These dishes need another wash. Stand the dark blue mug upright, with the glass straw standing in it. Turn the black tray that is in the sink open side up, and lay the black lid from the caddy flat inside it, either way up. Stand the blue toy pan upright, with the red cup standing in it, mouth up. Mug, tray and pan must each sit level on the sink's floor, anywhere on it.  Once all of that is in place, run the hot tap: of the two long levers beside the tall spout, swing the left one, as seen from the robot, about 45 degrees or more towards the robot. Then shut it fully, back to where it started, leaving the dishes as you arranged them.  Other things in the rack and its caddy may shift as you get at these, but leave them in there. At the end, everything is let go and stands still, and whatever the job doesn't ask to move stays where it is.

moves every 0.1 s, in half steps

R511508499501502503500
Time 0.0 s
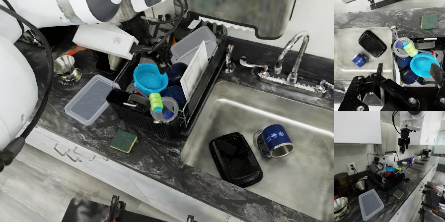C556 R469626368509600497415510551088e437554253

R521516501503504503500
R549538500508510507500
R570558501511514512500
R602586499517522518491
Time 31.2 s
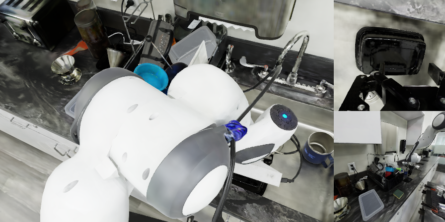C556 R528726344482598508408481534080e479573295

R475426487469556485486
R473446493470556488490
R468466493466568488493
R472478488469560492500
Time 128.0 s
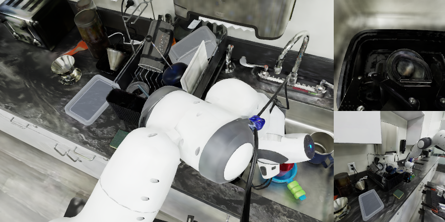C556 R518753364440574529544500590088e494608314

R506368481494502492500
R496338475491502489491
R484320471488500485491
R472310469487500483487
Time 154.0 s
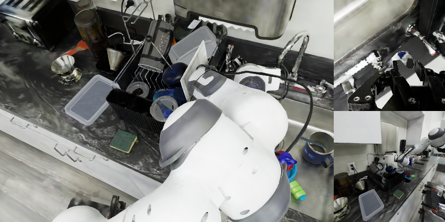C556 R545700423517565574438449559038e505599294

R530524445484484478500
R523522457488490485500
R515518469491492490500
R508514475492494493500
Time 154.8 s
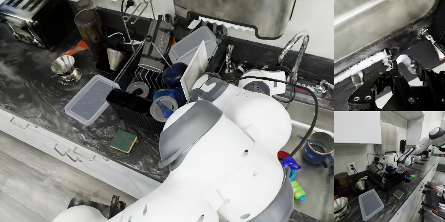C556 R548702417519568571431457559038e505597292

R498504493
R496500501
R495498502
R497496503
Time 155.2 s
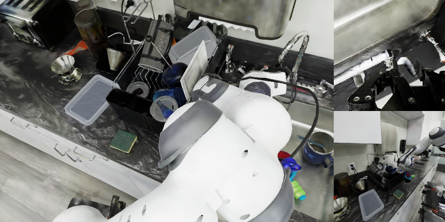C556 R548703416518569570431458559038e505597292

R497496503
R498494506
R498496506
R498496506
R498496506
R498498506
R499498504
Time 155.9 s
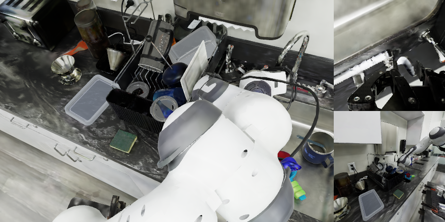C556 R548703416518569570430458558038e504597292

R499498504
hold
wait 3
R495500509504506508500
R488498517506510513500
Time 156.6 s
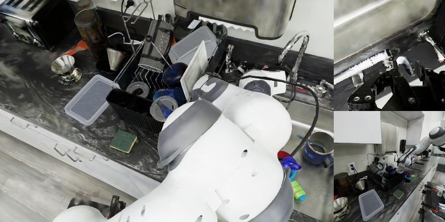C556 R548702417517568571431457558038e504597292

R477496536512526534500
R469498553517538550500
R470498568520552570500
R475500578525562582500
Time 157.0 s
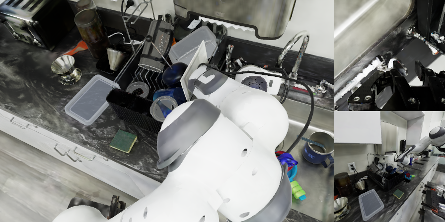C556 R543700422514568572455439565038e504598293

R485502581525566589500
R493506582524566591500
R500510574520558579500
R507512566515550567500
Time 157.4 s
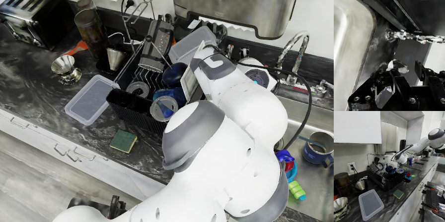C556 R541699430509565575503424565038e505602295

R508514556511536548500
R508512549509526537500
R508512543506520525500
R510512539506516521500
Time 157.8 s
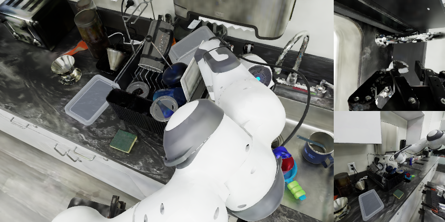C556 R542699435507564577522424561038e505604298

R510512537505514516500
R511514536503514516500
R509514529502512511500
R509516524501510509500
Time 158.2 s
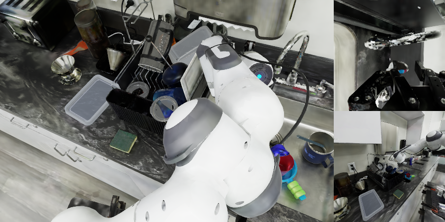C556 R542699438506563577529425559038e505606299

R508516520500508506500
R507516515500508506500
R507516515501506504500
R507516515501506504500
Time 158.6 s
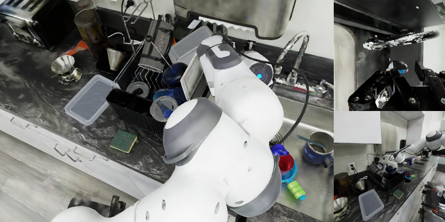C556 R542699438506563577530425559038e505606300

R507516515501506504500
R507516515501506503500
R507516515
R507516515
R506514513
R506514508
